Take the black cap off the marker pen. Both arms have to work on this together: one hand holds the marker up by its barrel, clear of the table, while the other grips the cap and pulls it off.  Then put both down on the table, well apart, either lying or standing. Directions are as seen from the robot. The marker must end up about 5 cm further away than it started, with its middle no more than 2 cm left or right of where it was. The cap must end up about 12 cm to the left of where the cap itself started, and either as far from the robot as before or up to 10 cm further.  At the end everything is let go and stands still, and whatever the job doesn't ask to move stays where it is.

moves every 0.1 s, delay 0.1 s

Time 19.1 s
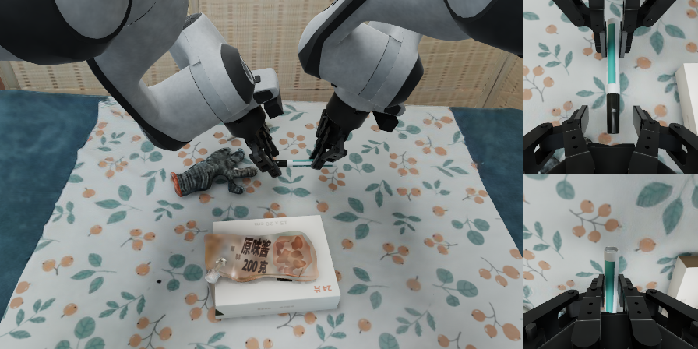C545 R532649410469595498506500400015e555518317 L512651410547588503506500400051e452525321

R500500503 L499499498
L499499498
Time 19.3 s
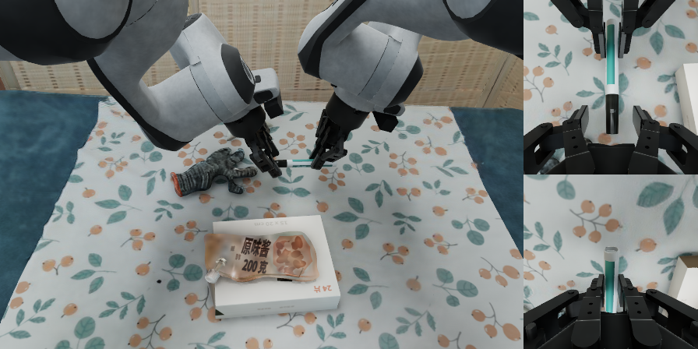C545 R532649410469595498506500400015e555519317 L512651410547588503506500400051e452525321

L499499498
L499499498
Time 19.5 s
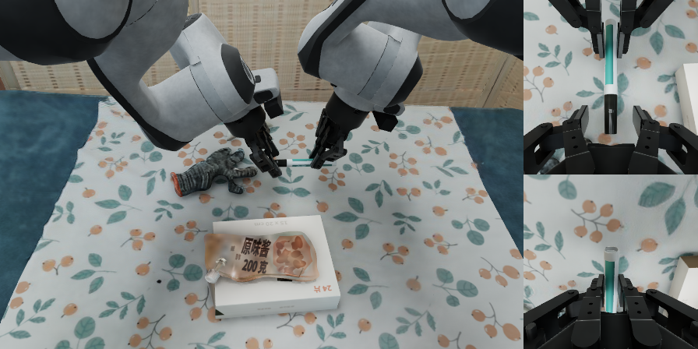C545 R532649410469595498506500400015e555519317 L512651410547588503506500400051e452525321

L499499498
L499499498
L499499498
L499499498
L499499498
L499499498500500501460
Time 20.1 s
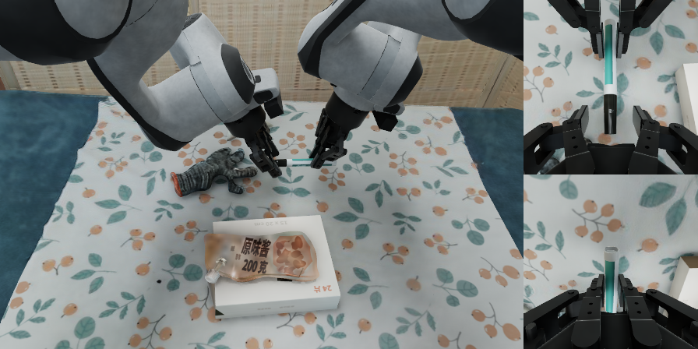C545 R532649410469595498507500400015e555519317 L512651410547588503506500400051e452525321

L499499498500500501460
L499499499500500500460
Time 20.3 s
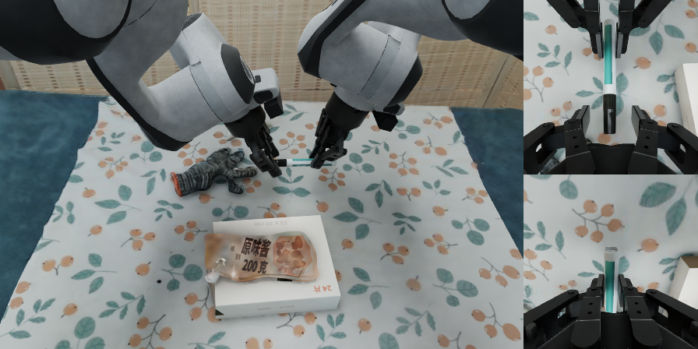C545 R532649410469595498507500400015e555519317 L512650409547588503506500400043e452525321

L499500499500500500461
L499500500500500500470
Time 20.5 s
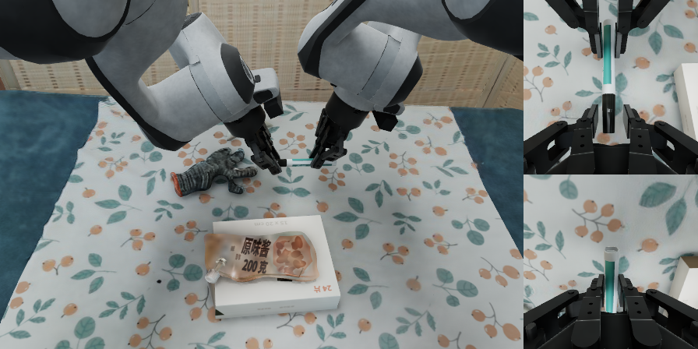C545 R531649410469595498507500400015e555519317 L511650409547588503506500400025e452524320

L500501500500500500480
L501501499500500500485
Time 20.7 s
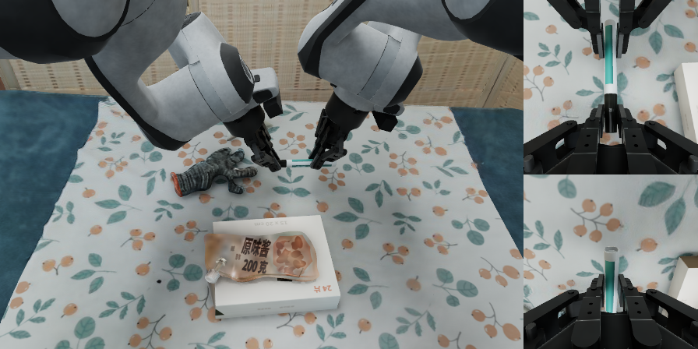C545 R531649410468595497507500400015e555519317 L511650409547588503506500400015e452524320

L501501499500500500485
L501501499500500500485
hold
L495501499
L489501499
L478501498
L466501498
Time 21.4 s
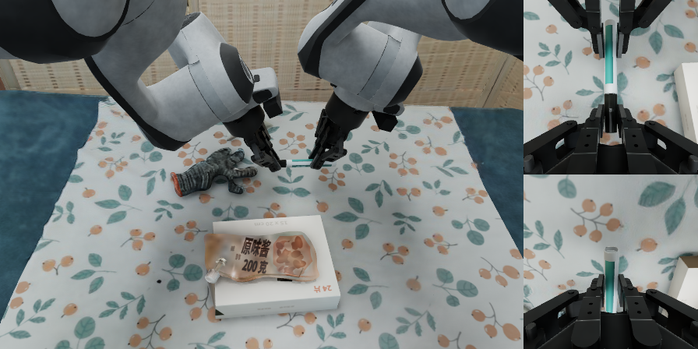C545 R531649410468595497507500400015e555519317 L511650409547588503506500400015e452524320

R502500501 L453501497
R503500501 L444502496
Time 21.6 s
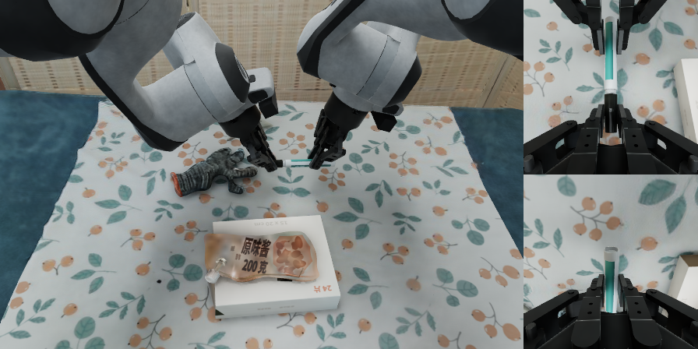C545 R531649410468595498507500400015e555519317 L507650409547588504507501400015e451523320

L456502495
R498506499 L462505488499504500490
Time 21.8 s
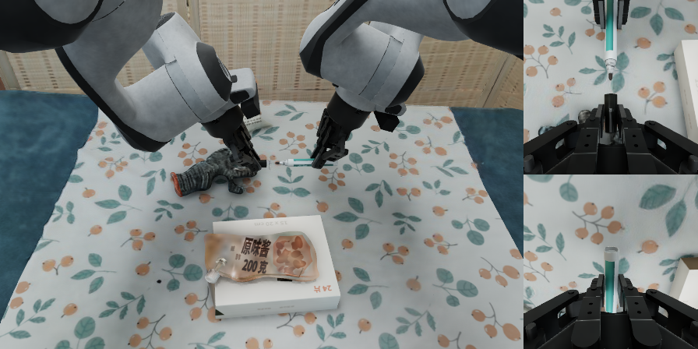C545 R532649411468595498506500400015e555519318 L499651409546588504507501400015e448522319

R497513497500500499490 L467507481499506499490
R497514497 L476505483499506499490
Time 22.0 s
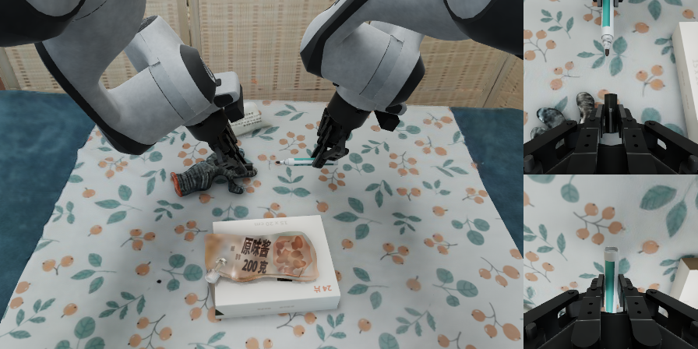C545 R532649411468595498506500400015e555519318 L493652407546589503506501400015e446521319

R497523496 L476509478499509499490
R496531495 L477512474500512499490
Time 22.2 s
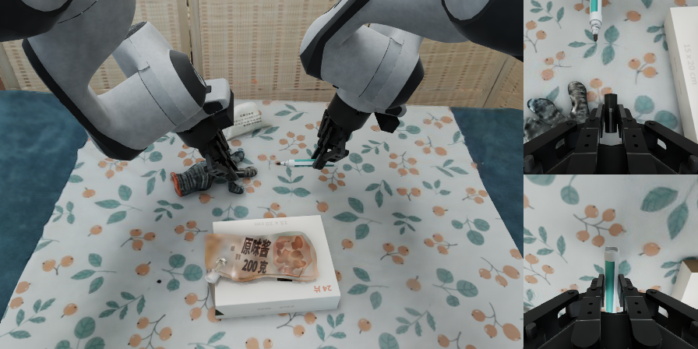C545 R533651411469595499506501400015e555520318 L489654404546589502503500400015e444521318

R495527496 L483509479500510499490
R495526496 L488511483500507499490
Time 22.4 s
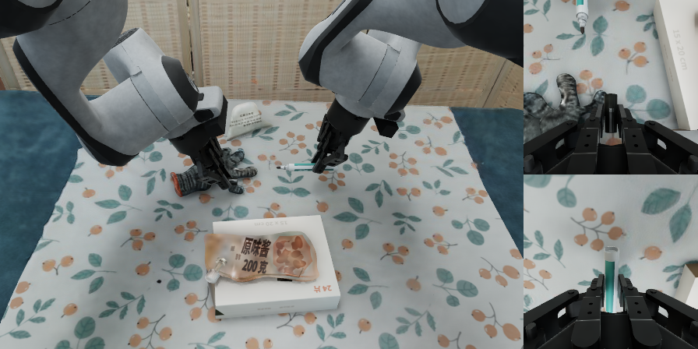C545 R533654411469595499505500400015e555521320 L486656400545589499498500400015e443520318

R495524497 L492512488500505498490
R495519498 L496511493500503498490
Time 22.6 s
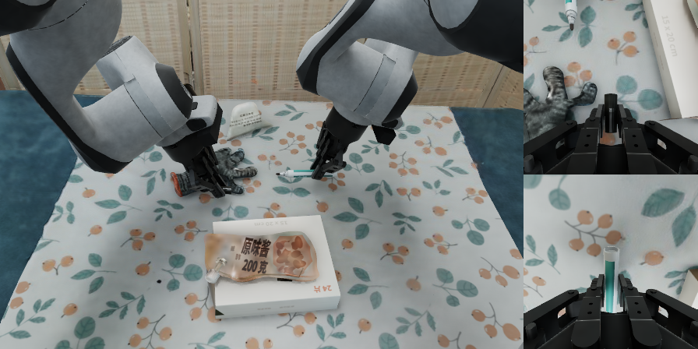C545 R533658410470595498505500400015e555523321 L484659397545589497495500400015e442520318

R495517499 L498512498
R496514500 L500511502
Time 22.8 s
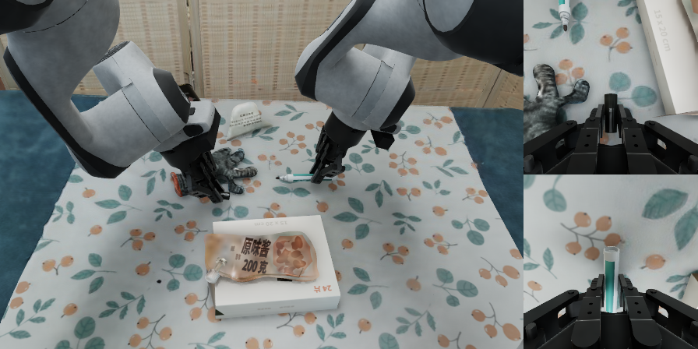C545 R533660410470595498505500400015e555524322 L483660395545589496493499400015e442520318

R496511500 L501510505
R496509501 L502509506
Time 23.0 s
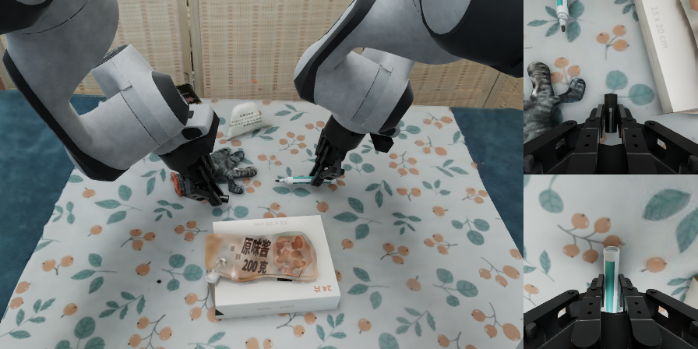C545 R533661410470595498505500400015e555524323 L483661394545589496493499400015e442521318

R496507501 L501508508
R495506501 L501507508
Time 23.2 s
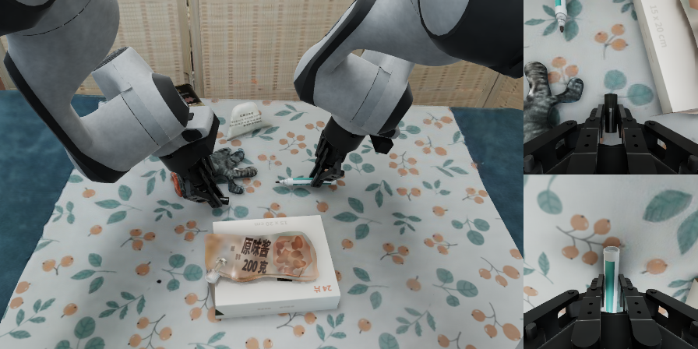C545 R533662410470595498505500400015e555525323 L483662394546589495492498400015e442521319

R495505501 L501506509
R495505501 L501505509
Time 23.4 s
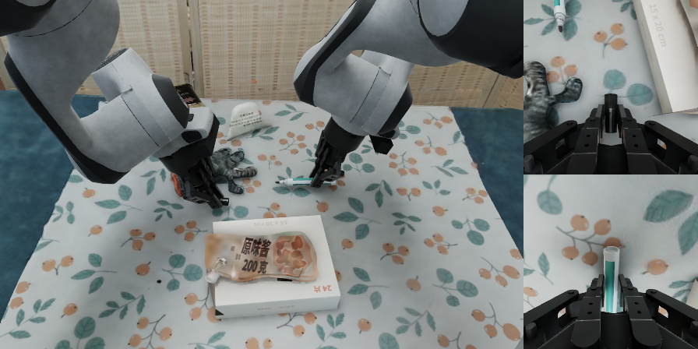C545 R533662410470595498505500400015e555525323 L483662394546589495492498400015e442521319

R497504500 L502505510
R498503500500500500523 L502505510502500499514
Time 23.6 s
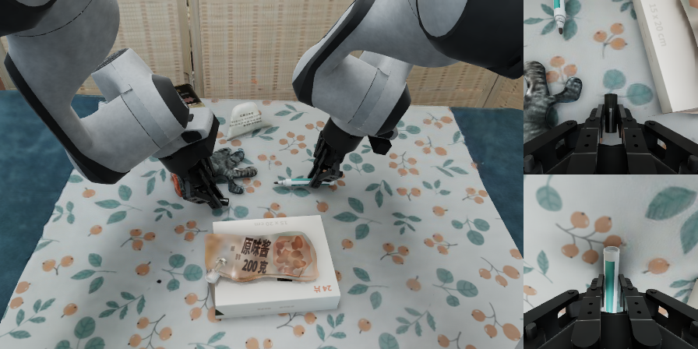C545 R532663410469595498506500400015e554525324 L483662394546589495492498400015e442521319

R500502500500500500523 L501505509502500499513
R500500500500500500523 L501504508501500499513
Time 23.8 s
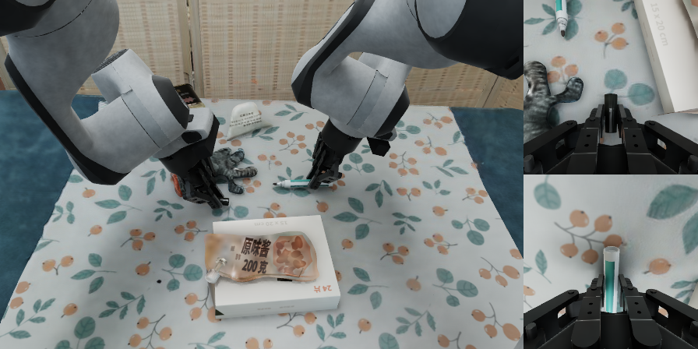C545 R532664410469595498506500400019e554526324 L483663394546589496492499400018e441522320

R500499500500500500515 L501502506501500499506
R500499500500500500507 L501501504
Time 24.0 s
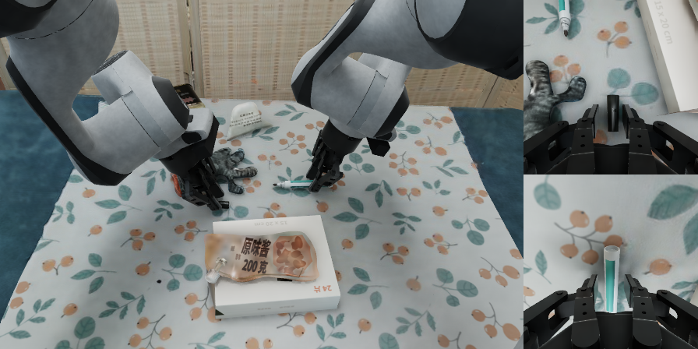C545 R532664410469595498506500400035e555526324 L483663395546589496492500400028e441522320

L501500502
R501494499 L500493500
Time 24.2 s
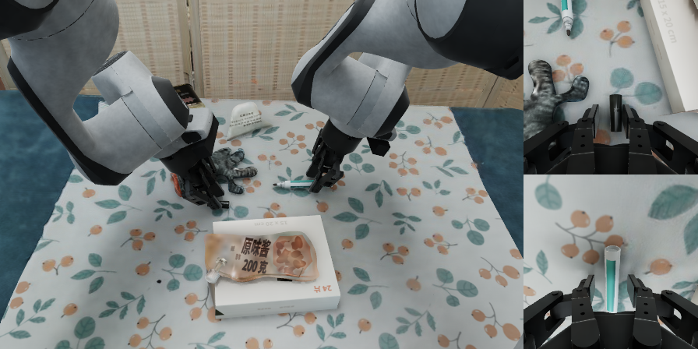C545 R532664410469595498506500400038e555526324 L483664396547588497492500400028e441523321

R501488499 L499487499
R504474499 L494473499
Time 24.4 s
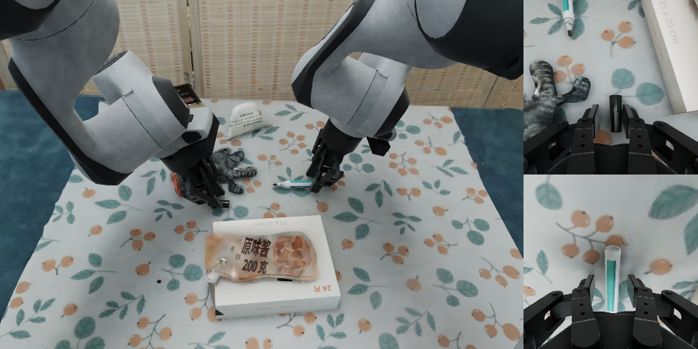C545 R532664410469595499506500400038e555526324 L483663397547588497492501400028e441523321

R507461498 L489461498
R514446496 L478448497
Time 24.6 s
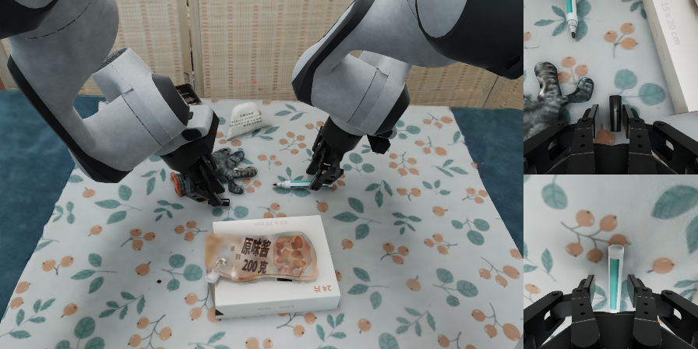C545 R532662411469595500506502400038e555525324 L483662398547588498492502400028e440522320

R520437492 L469440493
R524439489497500499500 L464444489496500502500
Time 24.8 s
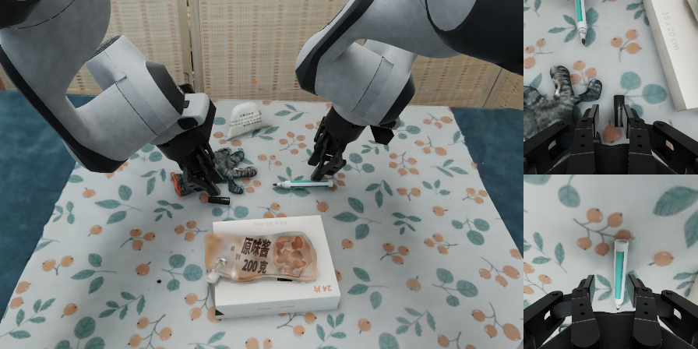C545 R533656413468595501506503400038e556523321 L481656400548588500493504400028e440520318

R524446486496500498500 L464451486496500502500
R518464484496501498500 L475467482495500502500
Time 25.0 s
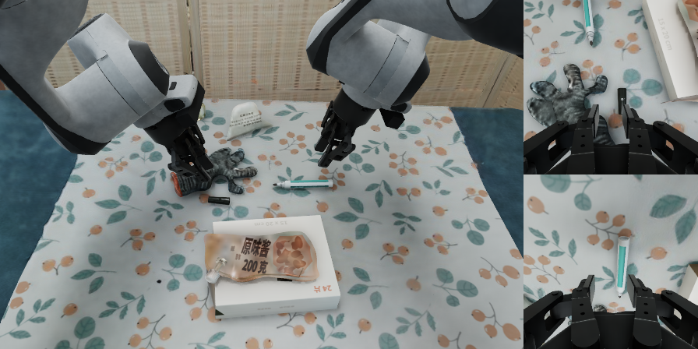C545 R536647414467594502506504400038e557519318 L476648402548588500493504400028e438516314

R511480482495501497500 L485481480495500502500
R506492482495501497500 L493491480495500502500
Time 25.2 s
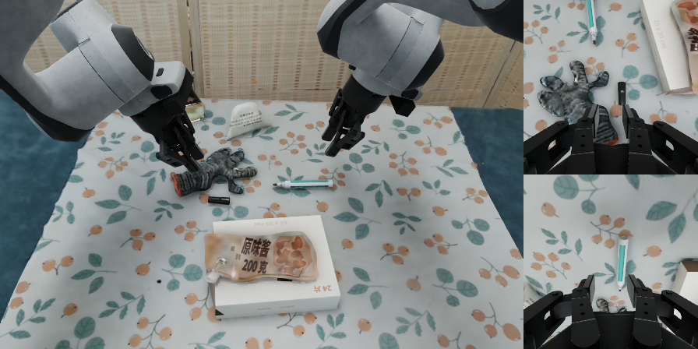C545 R538641415467594502506504400038e558517315 L472643402548588501493505400028e437514311

R504497482495500497500 L496496481495501502500
R503498483495500497500 L496496482495501502500
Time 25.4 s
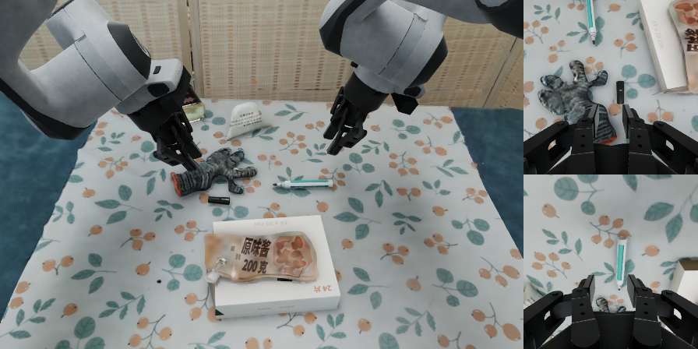C545 R539641414467594502506504400038e558516314 L472642401548588500493504400028e437513310

R503496485496500497500 L496495483496501502500
R503495487497501498500 L496495487497500502500
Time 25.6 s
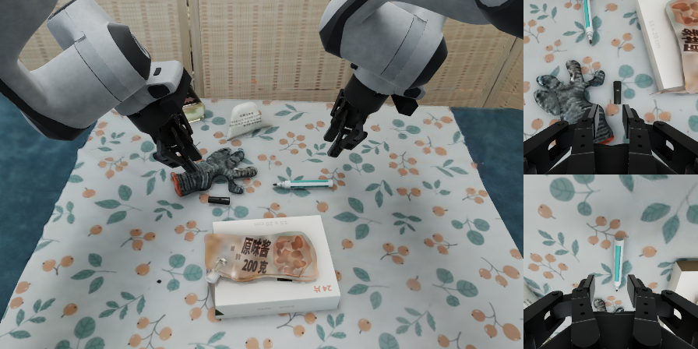C545 R539641413468595500506502400038e558516314 L472643400548588499492503400028e437513310

R502494491 L497495491
R501495494 L498496494
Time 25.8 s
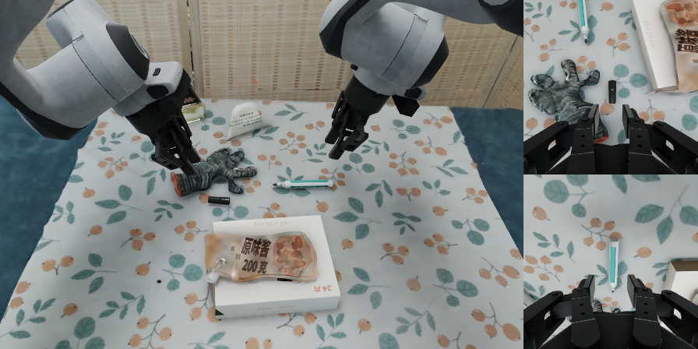C545 R539641411469595499506501400038e558515313 L471642398547588497492501400028e437512309

R500498497 L500498497
R500500500
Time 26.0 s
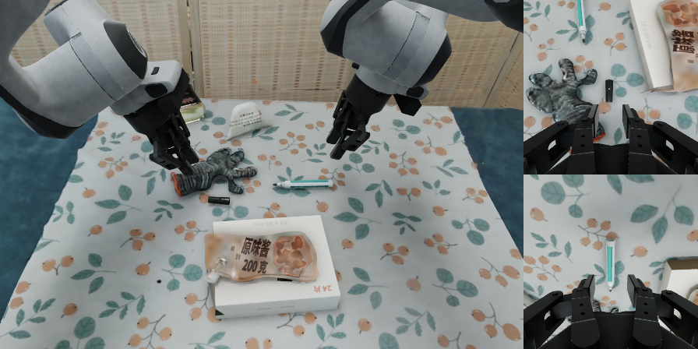C545 R539640410469595498505500400038e558514312 L471641397547588497493500400028e437511307

R500502501 L501502501
R500502502 L500502502
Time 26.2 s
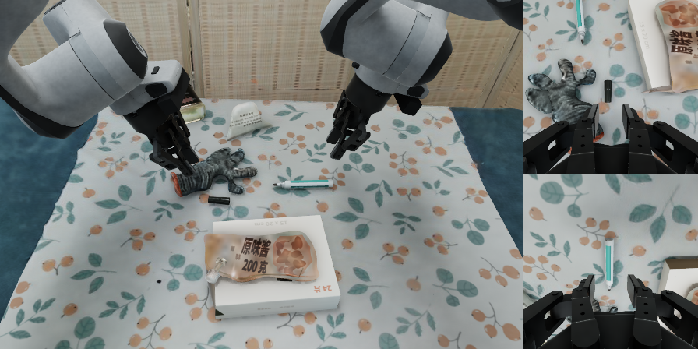C545 R539639410469595498505500400038e558514312 L471641396547588497493500400028e437511307

R500502502 L500502503
R500502503 L500502503
R500502503 L500502503
R500502503 L501502503
R500502503 L501502503
R500502503 L501502503
R500502503 L501502503
R500502503 L501502503
R500502503 L501501503
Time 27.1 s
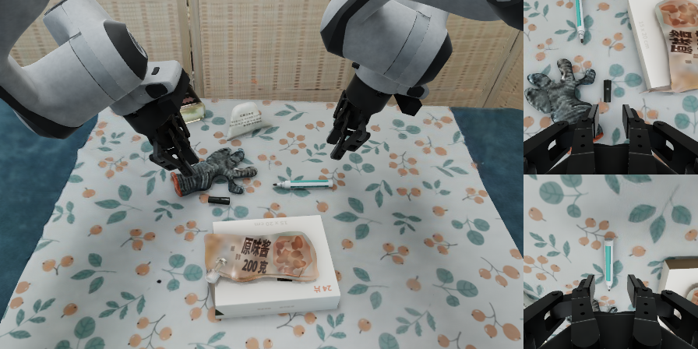C545 R539639410469595498505500400038e558514312 L471641396547588497493500400028e437511307

R500502503 L500501503
R500501503 L500500502
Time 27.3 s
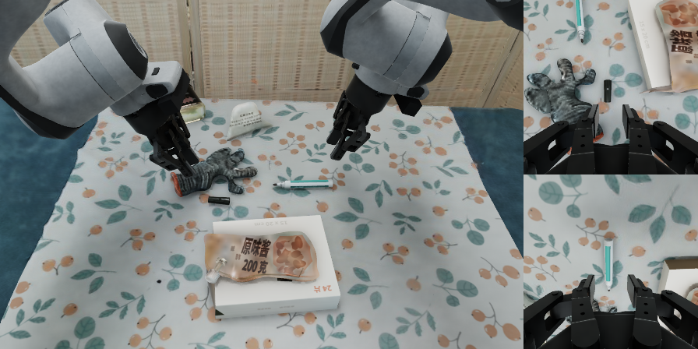C545 R539640410469595498505500400038e558514312 L471641396547588496493500400028e437511307

R500500503
R500500502
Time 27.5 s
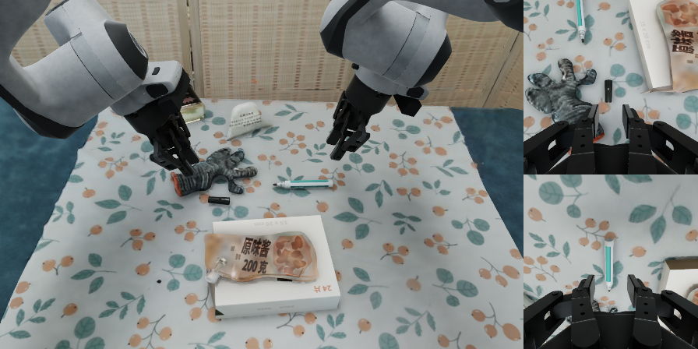C545 R539640410469595498505500400038e558514312 L471641397547588497493500400028e437511307

hold
hold
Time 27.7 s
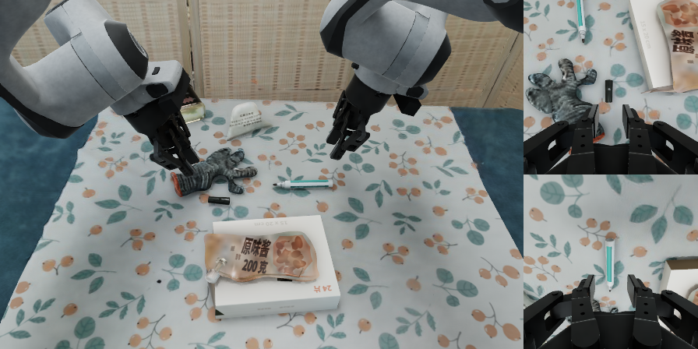C545 R539640410469595498505500400038e558515312 L471641397547588497493500400028e437511307

hold
hold
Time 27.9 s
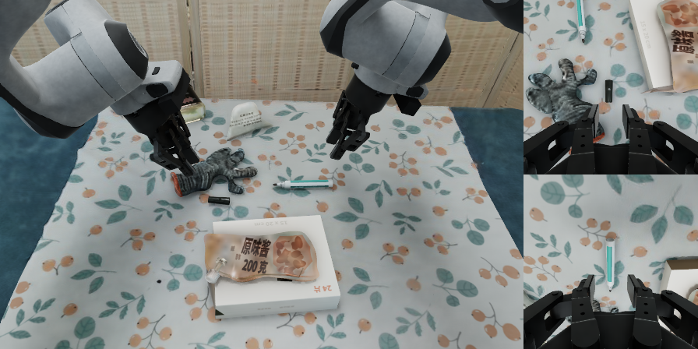C545 R539640410469595498505500400038e558515312 L471641397547588497493500400028e437511307

hold
hold
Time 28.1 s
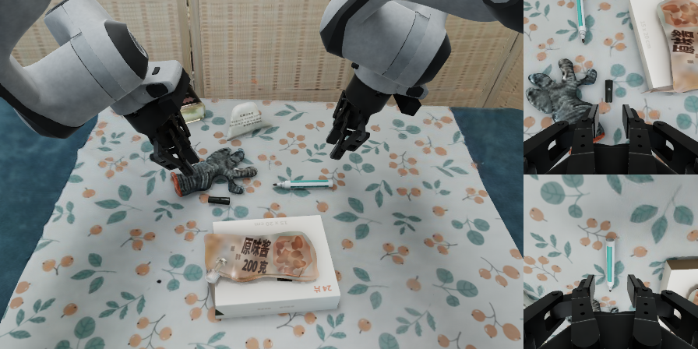C545 R539640410469595498505500400038e558515312 L471641397547588497493500400028e437511307

hold
hold
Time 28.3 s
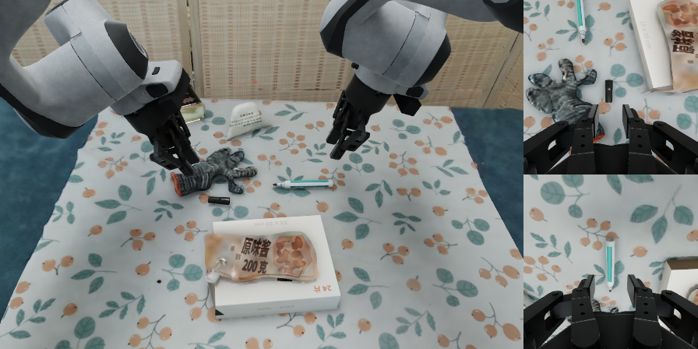C545 R539640410469595498505500400038e558515312 L471641397547588497493500400028e437511307

hold
hold
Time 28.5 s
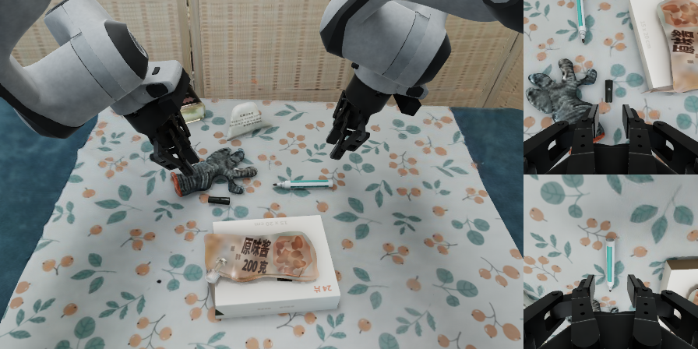C545 R539640410469595498505500400038e558515312 L471641397547588497493500400028e437511307

hold
hold
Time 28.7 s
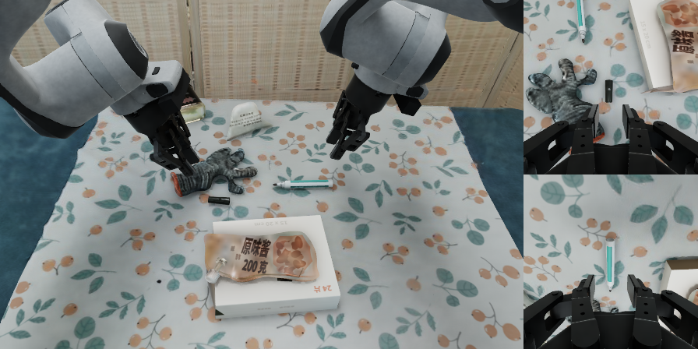C545 R539640410469595498505500400038e558515312 L471641397547588497493500400028e437511307

hold
hold
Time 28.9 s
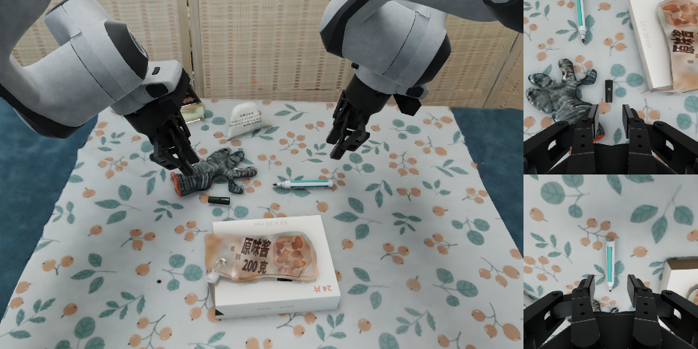C545 R539640410469595498505500400038e558515312 L471641397547588497493500400028e437511307

done
